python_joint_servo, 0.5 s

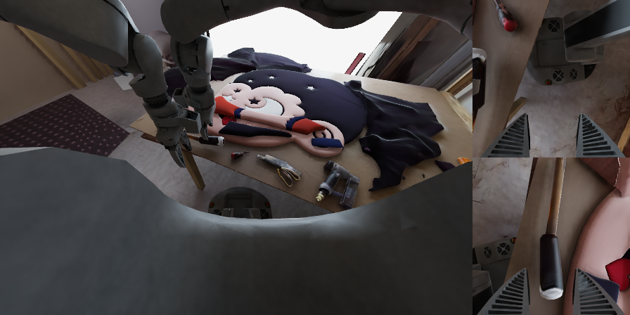R joints 22 11 -111 -71 104 -66 -3, 249 157 123, 25 8 -97, 95 -21 23, 67. L joints -52 59 145 -141 -47 55 -41, 100 228 124, 0 0 -100, -100 9 0, 73. Base. Head 0 54. Camera -227 27 557, 60 0 -80, 0 -100 0
right.servo_j([0.388, 0.193, -1.936, -1.231, 1.809, -1.158, -0.052])
right.gripper.move(0.067)
left.servo_j([-0.901, 1.026, 2.539, -2.465, -0.820, 0.968, -0.716])
left.gripper.move(0.073)
base.move(0.000, 0.000, 0.000)
head.move(-0.002, 0.939)

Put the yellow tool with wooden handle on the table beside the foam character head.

right.servo_j([0.414, 0.202, -1.965, -1.234, 1.840, -1.137, -0.043])
right.gripper.move(0.068)
left.gripper.move(0.074)
head.move(-0.001, 0.939)
